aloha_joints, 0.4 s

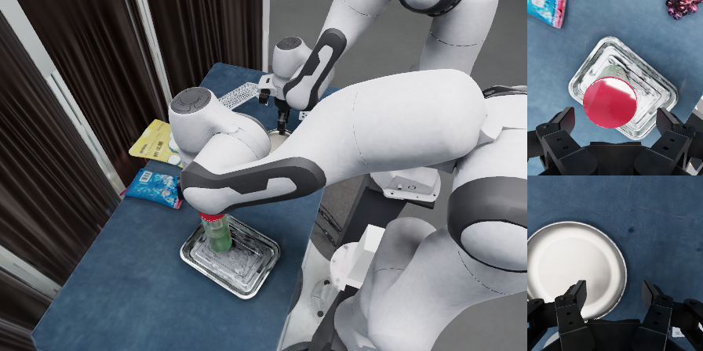R joints 13 6 -19 -156 4 161 -62, 394 -294 53, -1 -1 -100, 14 -99 0, 58. L joints 1 -15 -12 -144 -4 128 11, 428 166 237, 0 0 -100, -90 -44 0, 85. Camera 170 524 965, 20 -53 -82, -94 -35 0
[0.019, -0.269, -0.208, -2.507, -0.068, 2.242, 0.192, 1.00, 0.233, 0.097, -0.327, -2.729, 0.073, 2.816, -1.082, 0.69]

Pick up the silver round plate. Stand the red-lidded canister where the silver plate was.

[0.036, -0.255, -0.221, -2.499, -0.067, 2.247, 0.176, 1.00, 0.203, 0.111, -0.305, -2.712, 0.084, 2.810, -1.114, 0.69]
